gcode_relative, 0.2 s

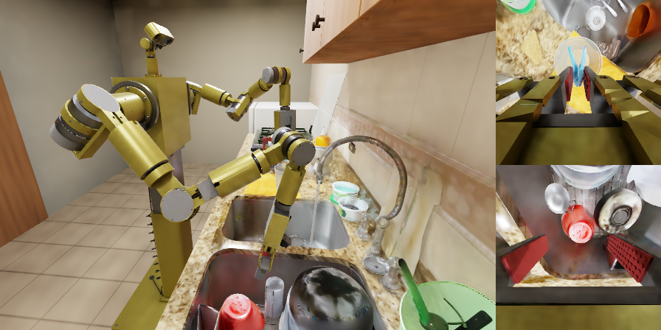R 458 -446 267, -25 2 -97, -8 -100 0, 82. L 542 100 427, 6 -3 -100, -84 -55 -3, 15. Camera 475 -983 763, -9 93 -34, 100 10 0

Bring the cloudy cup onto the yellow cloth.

T1 G91 G1 X0.0 Y0.0 Z0.0 A0.0 B0.0 C0.0 S82.8
T2 G91 G1 X1.1 Y-1.0 Z-11.8 A-0.1 B0.0 C0.0 S9.4
